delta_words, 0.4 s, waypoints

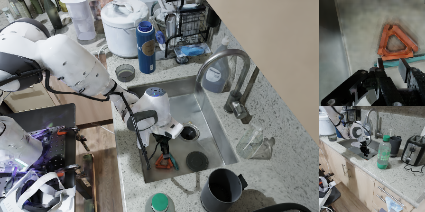R 29 885 421, 12 96 -24, -12 26 96, 30. Camera 822, 0 79 62, 100 0 0

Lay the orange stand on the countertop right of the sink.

R left 44 up 5 away 10 tipnear 2 ccw 28 tipleft 23 open 1
